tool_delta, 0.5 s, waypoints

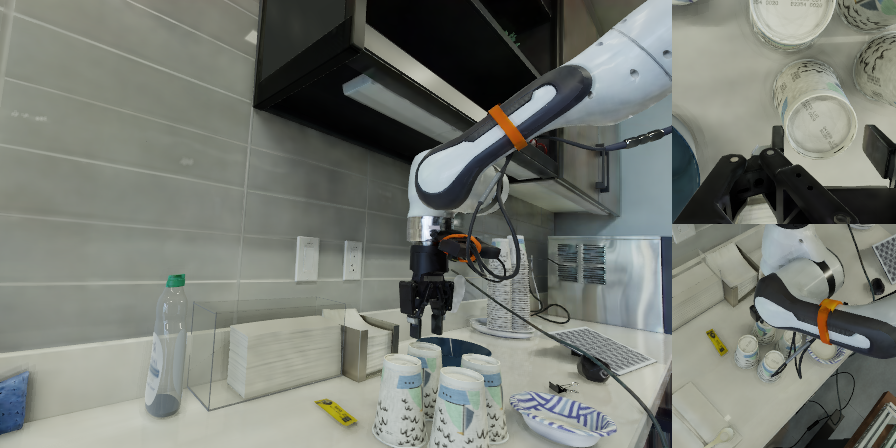R 182 143 634, 1 100 -1, -78 0 -62, 63. Camera 283, -1 -8 100, 100 -6 0

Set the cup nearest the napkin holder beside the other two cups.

R496502558500500500501
